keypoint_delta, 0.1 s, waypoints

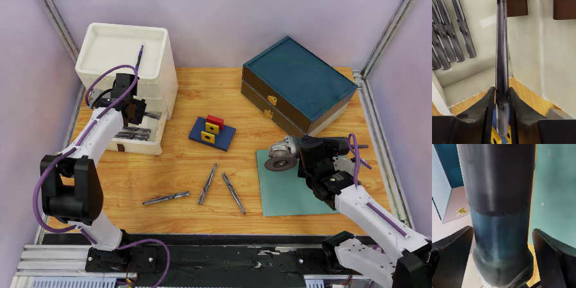R 265 826 462, 29 57 77, 0 81 -59, 71. L -261 813 595, -24 77 59, 28 -53 80, 14. Camera 971, -1 86 50, 100 1 0

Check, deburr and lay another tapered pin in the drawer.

R498492505497519482494457537 L459538517477512476487496496
